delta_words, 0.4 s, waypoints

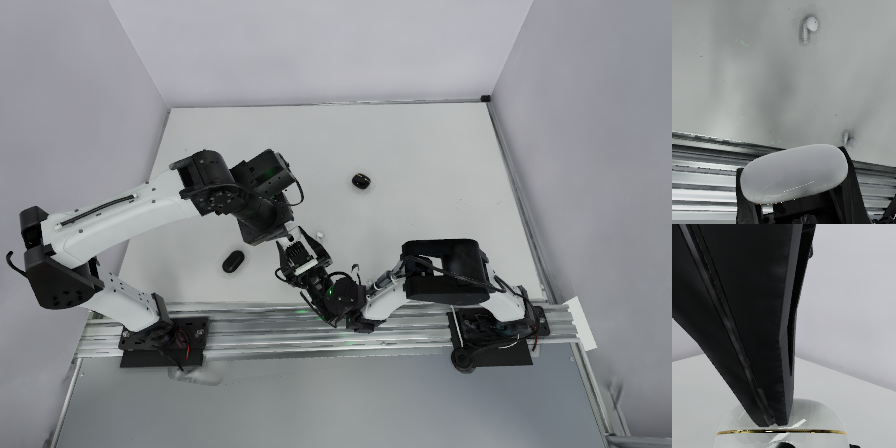R -109 688 350, -53 -17 83, 85 -17 50, 54. L -120 644 348, 28 95 15, 89 -32 33, 0. Camera 876, -1 87 49, 100 2 0

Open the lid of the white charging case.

R down 1 tipaway 0 close 11 L left 2 down 17 away 11 tipaway 0
